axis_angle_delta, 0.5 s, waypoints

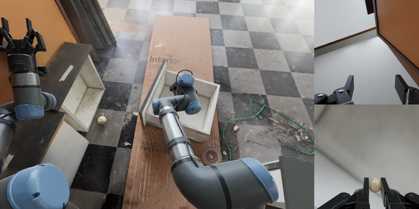R 745 -160 190, 1 0 -100, 44 -90 0, 19. L 695 437 779, 82 18 55, -31 94 16, 61. Camera 256 -72 1091, 49 5 -87, 11 -99 0

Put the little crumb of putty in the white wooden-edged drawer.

right position: 0.0 0.0 -9.0; rotation: 0.29 0.95 -0.11 0.1; gripper: 0.0
left position: 0.0 0.0 0.0; rotation: -0.09 -0.31 0.95 0.1; gripper: 6.0
